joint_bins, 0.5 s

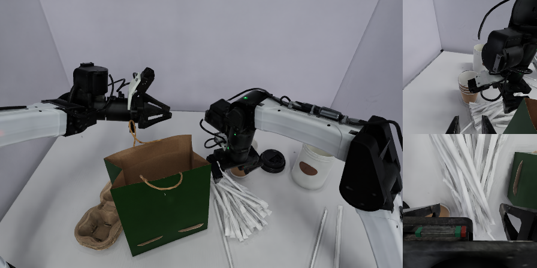R joints 46 126 116 -75 2 24, 316 -79 121, 8 3 -100, -38 93 0, 91. L joints -22 95 70 7 52 15, 375 102 289, 23 -95 -21, -97 -24 0, 22. Camera -149 14 676, 75 -1 -66, 2 -100 3

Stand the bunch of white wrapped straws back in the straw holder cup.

127 130 120 137 128 127 252 128 128 128 128 128 128 62
